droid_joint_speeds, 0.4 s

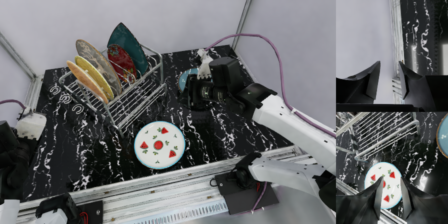R joints 25 58 48 -22 -10 22, 269 -133 210, 70 50 -52, 33 -86 -39, 30. L joints 7 31 40 -43 -20 40, 186 412 200, 72 43 -54, -7 -74 -67, 36. Camera -120 2 716, 56 -11 -82, -20 -98 0

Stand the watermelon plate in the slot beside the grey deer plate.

[-0.50, 0.11, -0.32, 0.17, -0.60, -0.08, 0.66, 0.00, 0.00, 0.00, 0.00, 0.00, 0.00, 0.59]
